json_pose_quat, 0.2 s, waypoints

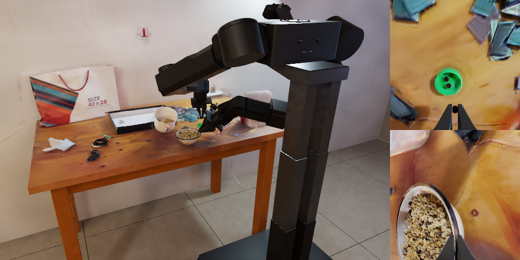R 372 150 50, 53 53 -67, -6 -76 -65, 3. L 513 79 58, 6 -4 -100, -38 -93 1, 4. Camera -758 692 598, 83 -38 -40, -41 -91 0
{"right": {"position": [0.372, 0.150, 0.050], "rotation": [0.326, -0.904, 0.124, -0.247], "gripper": 0.003}, "left": {"position": [0.513, 0.079, 0.058], "rotation": [0.013, 0.981, -0.192, 0.032], "gripper": 0.004}}

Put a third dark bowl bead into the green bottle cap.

{"right": {"gripper": 0.000}, "left": {"position": [0.516, 0.078, 0.051], "rotation": [0.010, 0.979, -0.201, 0.034], "gripper": 0.001}}
